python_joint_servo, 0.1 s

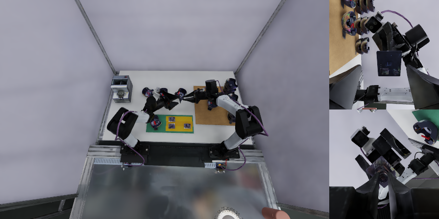R joints 19 94 59 -7 -52 95, 320 -32 200, 19 89 -41, -69 -18 -70, 15. L joints -28 90 29 60 25 -91, 307 23 194, 60 -80 -4, 4 -2 100, 75. Camera -182 57 966, 47 5 -88, 4 -100 -3
right.servo_j([0.331, 1.645, 1.038, -0.117, -0.900, 1.657])
right.gripper.move(0.015)
left.servo_j([-0.497, 1.577, 0.502, 1.046, 0.436, -1.586])
left.gripper.move(0.075)

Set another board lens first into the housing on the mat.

right.gripper.move(0.000)
left.servo_j([-0.520, 1.617, 0.564, 1.051, 0.438, -1.593])
left.gripper.move(0.076)
